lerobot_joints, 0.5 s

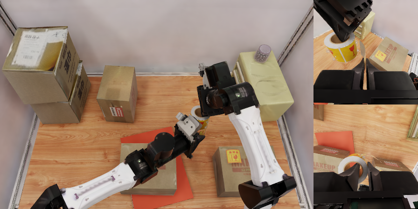R joints 19 112 132 -81 1 8, 393 -168 278, 46 14 -88, 20 -98 -5, 21. L joints -55 99 75 15 0 -9, 304 -147 269, 56 -81 -15, -79 -58 17, 2. Camera -6 -5 1027, 49 1 -87, 0 -100 -1
{"right_j1.pos": 19.3, "right_j2.pos": 111.9, "right_j3.pos": 132.0, "right_j4.pos": -81.2, "right_j5.pos": 0.7, "right_j6.pos": 8.0, "right_grip.pos": 24, "left_j1.pos": -55.2, "left_j2.pos": 98.7, "left_j3.pos": 74.7, "left_j4.pos": 15.3, "left_j5.pos": 0.1, "left_j6.pos": -9.4, "left_grip.pos": 2}

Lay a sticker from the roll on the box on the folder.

{"right_j1.pos": 19.1, "right_j2.pos": 112.6, "right_j3.pos": 133.2, "right_j4.pos": -81.6, "right_j5.pos": 1.4, "right_j6.pos": 7.5, "right_grip.pos": 1, "left_j1.pos": -56.6, "left_j2.pos": 93.1, "left_j3.pos": 70.0, "left_j4.pos": 14.6, "left_j5.pos": -1.5, "left_j6.pos": -9.9, "left_grip.pos": 0}
